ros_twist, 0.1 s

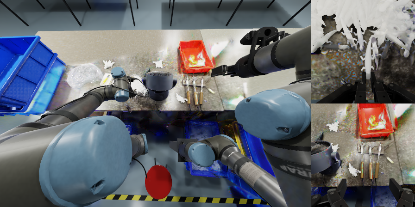R 369 -315 415, 46 -1 -89, 0 -100 1, 87. L 415 222 58, 0 0 -100, 0 -100 0, 12. Camera 77 -6 758, 37 2 -93, 2 -100 -1

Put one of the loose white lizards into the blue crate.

right_twist: {linear: {x: 0.000, y: 0.000, z: 0.000}, angular: {x: 0.00, y: 0.00, z: 0.00}}
right_gripper: {position: 0.087}
left_twist: {linear: {x: -0.003, y: 0.155, z: 0.009}, angular: {x: 0.00, y: 0.00, z: 0.33}}
left_gripper: {position: 0.000}
